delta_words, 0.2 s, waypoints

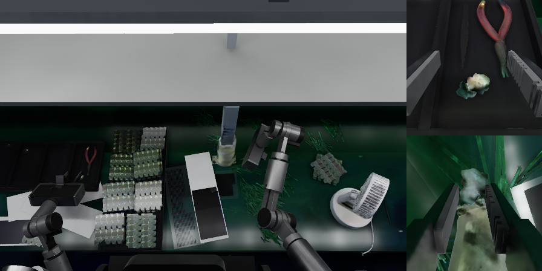R 171 1114 469, -17 98 7, -40 0 -92, 20. L -517 1101 399, 0 62 79, 100 0 0, 51. Camera 1169, 0 89 46, 100 0 0

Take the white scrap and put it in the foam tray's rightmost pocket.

R left 18 up 23 near 27 tipaway 5 ccw 10 tipleft 3 close 20 L right 0 tipaway 0 open 1
